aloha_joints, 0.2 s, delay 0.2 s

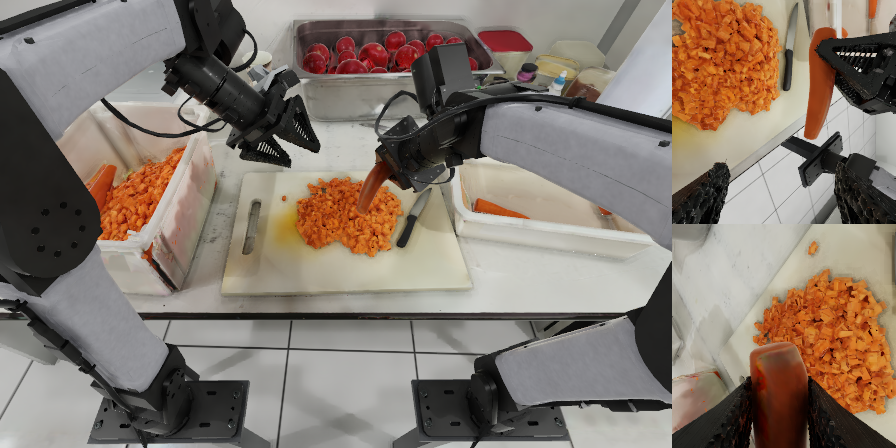R joints 17 81 61 -33 -9 65, 351 -98 162, 53 31 -79, -54 -60 -59, 33. L joints -12 99 94 -74 41 -2, 314 49 225, -1 -67 -74, -25 -72 65, 67. Camera -82 -2 562, 61 -1 -79, -1 -100 1
[-0.216, 1.721, 1.632, -1.293, 0.720, -0.034, 0.71, 0.296, 1.413, 1.058, -0.570, -0.151, 1.131, 0.35]

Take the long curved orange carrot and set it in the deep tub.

[-0.269, 1.771, 1.611, -1.176, 0.800, -0.114, 0.72, 0.338, 1.395, 1.051, -0.322, -0.244, 1.057, 0.00]
